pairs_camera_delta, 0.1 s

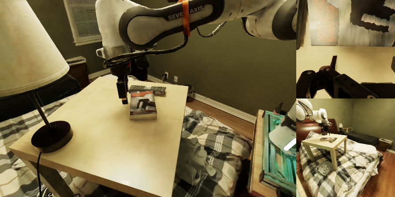R -91 -3 592, 7 82 56, 8 56 -83, 87. Camera 818, -4 -82 -57

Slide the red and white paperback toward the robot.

position x=-5 y=+30 z=+25 rotation rx=+0.5 ry=+0.3 rz=+2.0
